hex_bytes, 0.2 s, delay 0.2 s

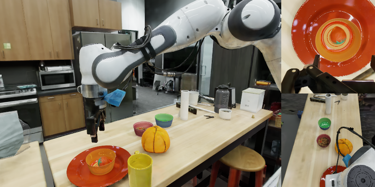R -169 315 580, 0 100 1, -6 1 -100, 87. Camera 463, 0 24 97, 100 2 0

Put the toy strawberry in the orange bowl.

8037FE805800800800000
